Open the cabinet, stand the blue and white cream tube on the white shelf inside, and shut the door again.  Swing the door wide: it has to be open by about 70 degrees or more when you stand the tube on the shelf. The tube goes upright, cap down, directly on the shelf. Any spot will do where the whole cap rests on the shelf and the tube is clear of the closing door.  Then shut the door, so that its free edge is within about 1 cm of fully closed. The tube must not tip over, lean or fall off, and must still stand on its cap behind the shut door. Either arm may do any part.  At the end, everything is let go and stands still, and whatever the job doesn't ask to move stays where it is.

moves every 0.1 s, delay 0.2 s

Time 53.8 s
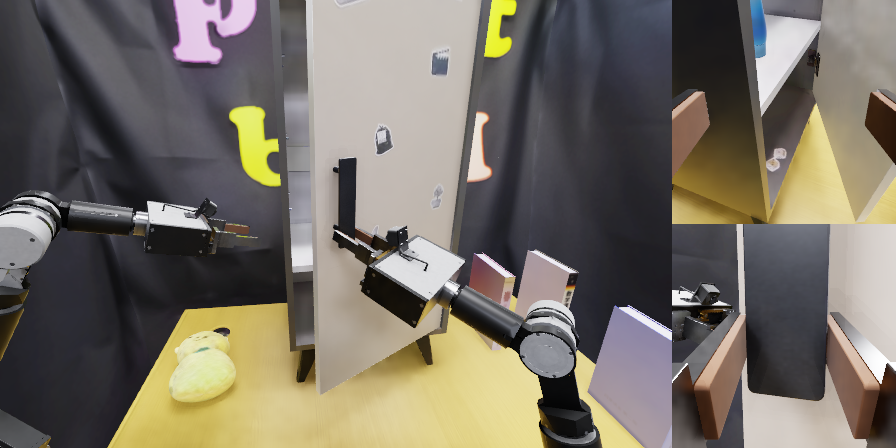C519 R499549371425474561563500578030e584646307 L458559390583530548550500413065e363610331 E500519

R494500506500503500490e501496505 L497499500
R493500510500504500490
R492500511500504500490
R492500511500505500490
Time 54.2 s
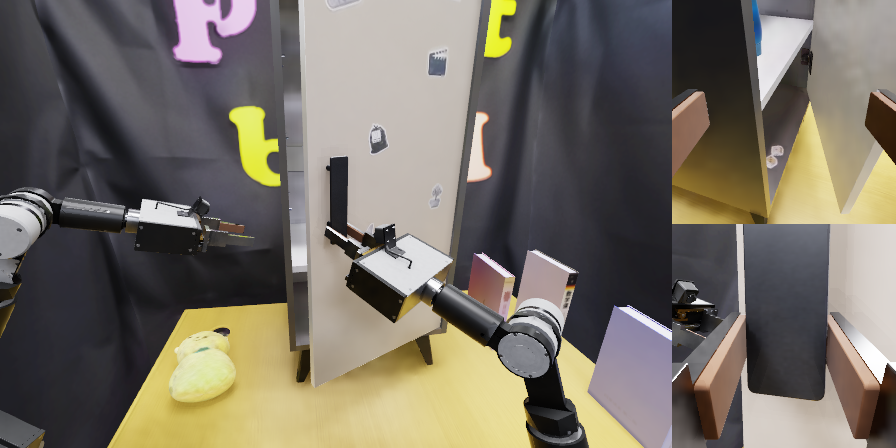C519 R496549375429474565567500574030e581645307 L456559390584530545547500412065e361609331 E500519

R492500511500505500490
R492500511500504500490e498494506 Le506502501
R492500511500504500490e501493508 Le507502501
R495500507500503500490
